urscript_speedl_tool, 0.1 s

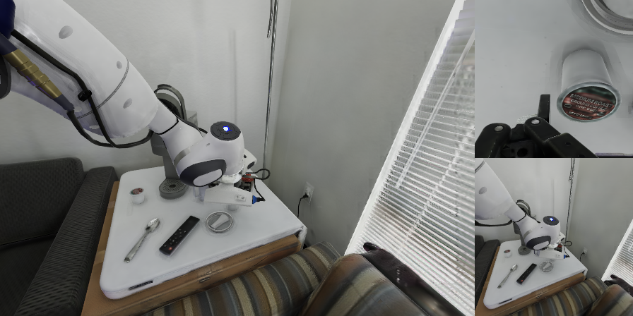R -8 447 568, 4 90 43, -99 0 10, 75. Camera 500, 2 45 89, 100 -3 0

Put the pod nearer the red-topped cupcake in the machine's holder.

speedl(in_tool([0.005, 0.001, 0.010, 0.00, 0.00, 0.00]), a=5)
rq_move(42)
